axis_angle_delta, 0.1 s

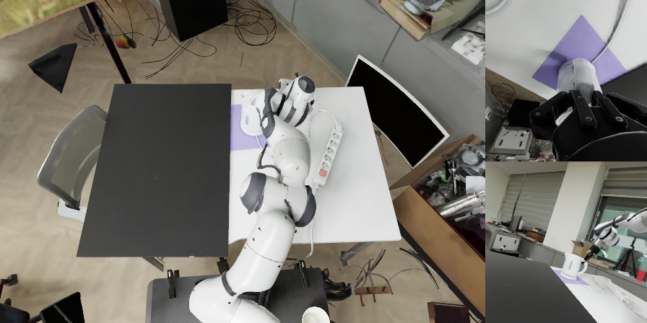R 806 -196 149, 30 27 -92, -69 73 0, 19. Camera -34 -22 1359, 45 -3 -89, -6 -100 0

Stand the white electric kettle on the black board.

position: -0.2 0.2 0.0; rotation: 0.60 0.43 0.67 0.7; gripper: 0.0
